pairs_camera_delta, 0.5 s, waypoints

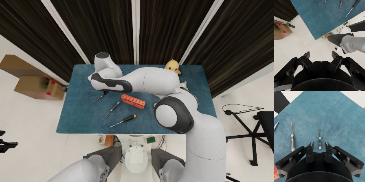R -260 3 833, -23 59 77, -69 -66 30, 41. L -551 207 466, 3 41 91, 86 45 -23, 85. Camera 830, 0 -39 -92

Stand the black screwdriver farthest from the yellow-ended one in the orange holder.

R: position x=+0 y=-5 z=+8 rotation rx=+2.2 ry=+1.2 rz=-1.2 grip=+1 | L: position x=+0 y=+0 z=+0
